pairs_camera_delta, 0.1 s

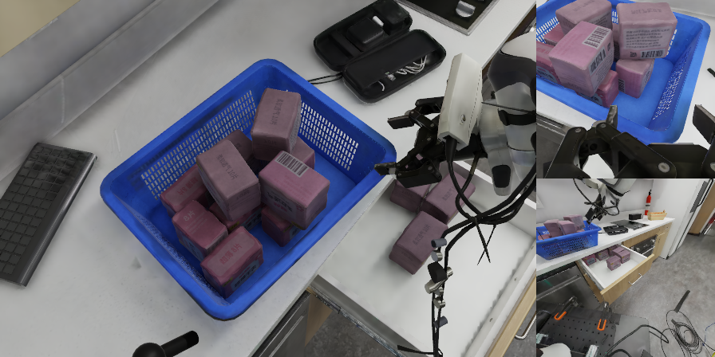R 187 -52 805, -71 8 70, 33 -84 43, 81. Camera 851, -4 -50 -87

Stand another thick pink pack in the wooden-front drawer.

position x=-63 y=+46 z=-44 rotation rx=+1.6 ry=+1.9 rz=+12.8 grip=-1
